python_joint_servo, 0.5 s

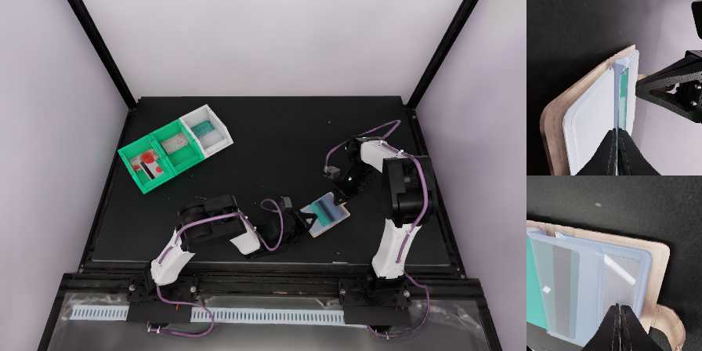R joints 6 112 70 -61 -18 -36, 284 -227 24, -23 29 -93, 58 -72 -37, 0. L joints -67 126 47 58 -13 -93, 227 -145 24, 56 -75 -35, 19 -29 94, 0. Camera -171 -12 956, 51 3 -86, 2 -100 -2
right.servo_j([0.097, 1.946, 1.227, -1.069, -0.317, -0.622])
right.gripper.move(0.000)
left.servo_j([-1.169, 2.198, 0.821, 1.009, -0.224, -1.629])
left.gripper.move(0.000)

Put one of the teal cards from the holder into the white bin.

right.servo_j([0.104, 1.965, 1.221, -1.046, -0.283, -0.617])
left.servo_j([-1.164, 2.197, 0.824, 1.018, -0.194, -1.634])
